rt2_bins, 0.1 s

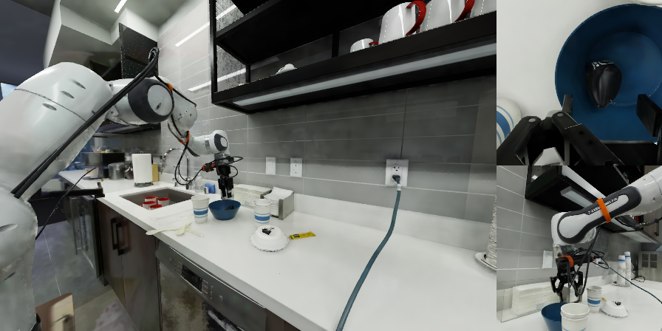R 655 207 118, -2 -20 -98, 26 95 -20, 65. Camera 111 -438 359, 74 67 -9, 67 -74 0

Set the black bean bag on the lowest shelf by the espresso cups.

0 127 130 127 128 129 127 67
